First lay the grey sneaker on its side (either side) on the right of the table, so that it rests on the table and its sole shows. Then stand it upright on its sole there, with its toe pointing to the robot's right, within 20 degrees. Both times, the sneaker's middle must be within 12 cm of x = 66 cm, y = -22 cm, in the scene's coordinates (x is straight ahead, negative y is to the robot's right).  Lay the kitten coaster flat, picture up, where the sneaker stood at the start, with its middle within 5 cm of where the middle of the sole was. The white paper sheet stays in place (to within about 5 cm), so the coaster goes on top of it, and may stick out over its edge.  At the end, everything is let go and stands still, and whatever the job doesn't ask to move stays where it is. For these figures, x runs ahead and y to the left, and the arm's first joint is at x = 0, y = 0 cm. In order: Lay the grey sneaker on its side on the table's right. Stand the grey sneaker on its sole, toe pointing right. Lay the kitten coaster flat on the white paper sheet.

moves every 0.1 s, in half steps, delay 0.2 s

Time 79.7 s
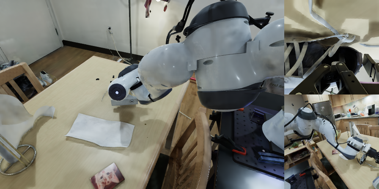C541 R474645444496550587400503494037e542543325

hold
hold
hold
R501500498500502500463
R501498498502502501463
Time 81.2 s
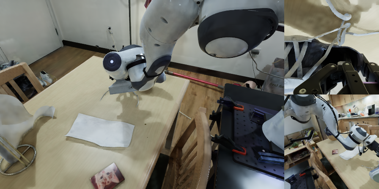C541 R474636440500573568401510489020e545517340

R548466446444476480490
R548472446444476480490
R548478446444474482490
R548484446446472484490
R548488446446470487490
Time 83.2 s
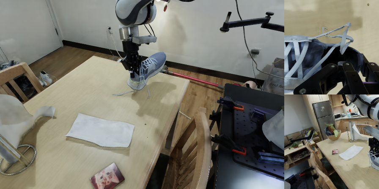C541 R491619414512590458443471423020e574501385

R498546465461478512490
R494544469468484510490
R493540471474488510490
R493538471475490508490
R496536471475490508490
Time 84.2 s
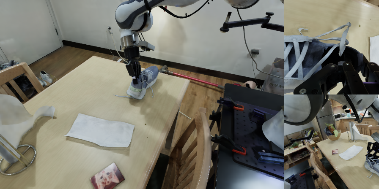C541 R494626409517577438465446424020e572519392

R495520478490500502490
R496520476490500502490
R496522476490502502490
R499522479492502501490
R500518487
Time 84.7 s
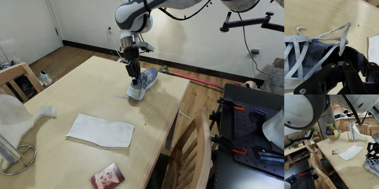C541 R493626408516575435466443425020e572521392

R502512494
R503508497
R504506498
R506504499
R506504499
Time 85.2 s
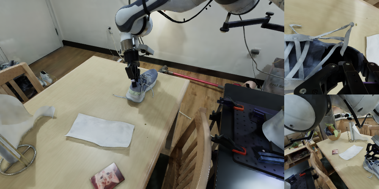C541 R492628406515573434465441427019e571523392

R506502499
R506502499
R506502499501498498518
R506502499501498498518
R506502499501498498518
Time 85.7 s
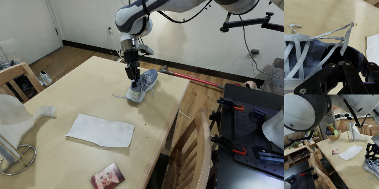C541 R492628406515573434465441427019e571523392

R503502500500500500510
hold
hold
hold
hold
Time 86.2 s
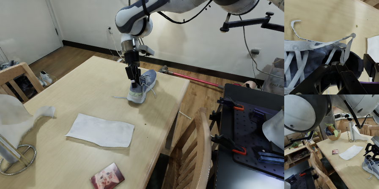C541 R493629406516573433465441427037e571523392

hold
hold
hold
hold
R496486507
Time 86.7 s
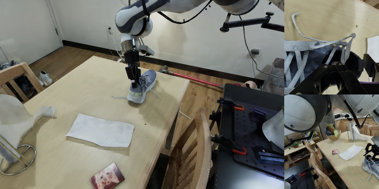C541 R493629406516573433465441427037e571523392

R495476512
R494450523
R492428532
R487402510506490505500
R483386483512480510500
R481404445518474513500
R485430418521470512500
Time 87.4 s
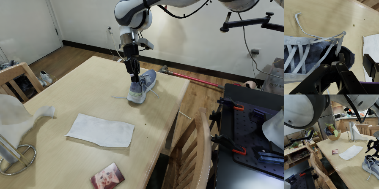C541 R491618409515575436469442425037e571517390

R494460410522470511500
R500484403522470511500
R503498406522472511500
R501502408521472512500
R499504411523474514540
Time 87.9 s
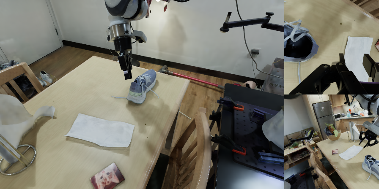C541 R485609393518582446487448416037e572501384

R496504411523474514540
R493504411523474514540
R490504411523474514540
R488504412521474515532
R486506413521476515523
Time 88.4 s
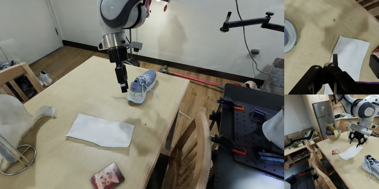C541 R483612375519589458505456410066e572492376

R483506413521476515514
R482508415521476515505
R481508414521478515500
R478508414520480514500
R476508413520482514500
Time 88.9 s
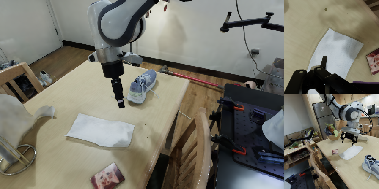C541 R480616358517594470523466409088e570487368

R473508413520484514500
R472510412520484514500
R472512412520484514500
R471514413518484515500
R469518415518486515500
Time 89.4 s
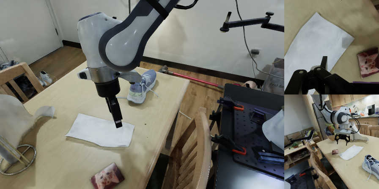C541 R478620342514597479537476410088e566486361

R468522416518486515500e471504437
R467526418517488514500
R465530417515488513500
R464536415515488513500
R463538420513490513500
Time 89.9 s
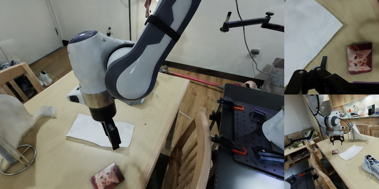C541 R475625324508599490550488414088e561487351

R465532439509494510500
R464532449508496509500
R461528460506498508500
R459528461505500509500
R461526462505500509500
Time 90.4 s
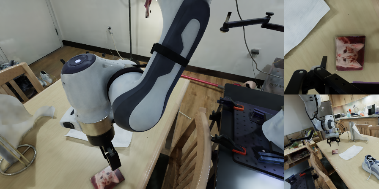C541 R474631313505600496557494418088e557489344

R463524464504500508500
R464520468505502507500
R465518471503502505500
R465516473505502507500
R468516473502502507500
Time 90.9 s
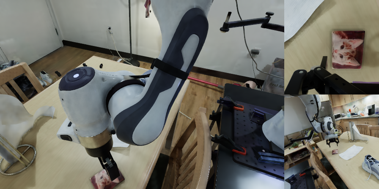C541 R473634309503600498559496419088e555492341

R468516473502502507500
R469512477502502507500
R470510483503504505500
R472506484503504505500
R472506487503504505500
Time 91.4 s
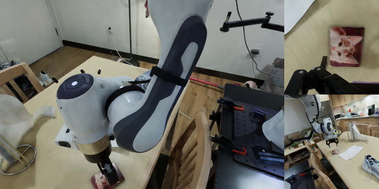C541 R472636306503600499560497420088e554494339

R475504487502504504500
R475504487502504504500
R479504488
R484506492
R493504496
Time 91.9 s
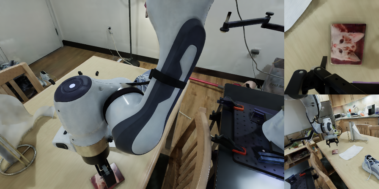C541 R469636305501600500559499419088e553495338

hold
hold
R503498503
R503496503
R504496501
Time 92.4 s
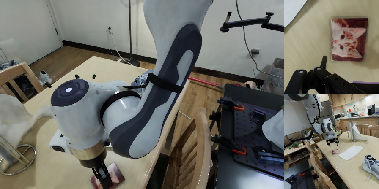C541 R468637305501600500558500419088e552496338

R504496501
R504496501
R504496501
R504496501
R504496501
R504496501
R504496501
R504496501
R503496500
R503496500
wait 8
